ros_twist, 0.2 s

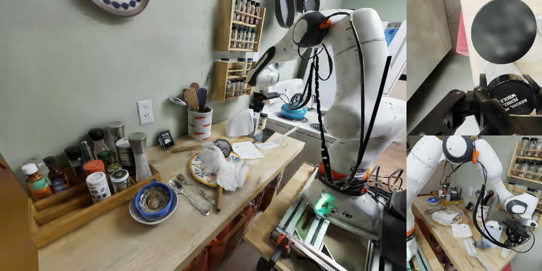R 529 -379 79, 0 -1 -100, 16 99 -1, 46. Camera 21 644 473, 62 -63 -46, -70 -72 4

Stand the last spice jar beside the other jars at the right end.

twist: {linear: {x: 0.000, y: -0.001, z: 0.002}, angular: {x: 0.00, y: 0.00, z: 0.00}}
gripper: {position: 0.006}
